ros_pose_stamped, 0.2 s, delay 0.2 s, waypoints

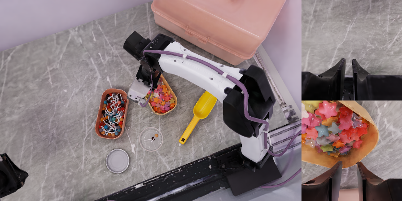R 410 -94 64, 7 14 -99, 67 72 16, 25. L 210 383 154, 37 2 -93, 6 -100 0, 13. Camera 146 -8 752, 23 -7 -97, -35 -94 -1
right_pose: {position: {x: 0.4101, y: -0.0937, z: 0.0638}, orientation: {x: 0.364, y: 0.928, z: 0.080, w: 0.008}}
right_gripper: {position: 0.0249}
left_pose: {position: {x: 0.2095, y: 0.3828, z: 0.1544}, orientation: {x: -0.981, y: -0.027, z: -0.191, w: 0.007}}
left_gripper: {position: 0.0130}

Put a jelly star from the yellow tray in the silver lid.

right_pose: {position: {x: 0.4113, y: -0.0953, z: 0.0482}, orientation: {x: 0.362, y: 0.926, z: 0.108, w: 0.020}}
right_gripper: {position: 0.0254}
left_pose: {position: {x: 0.2095, y: 0.3828, z: 0.1544}, orientation: {x: -0.982, y: -0.027, z: -0.187, w: 0.006}}
left_gripper: {position: 0.0120}
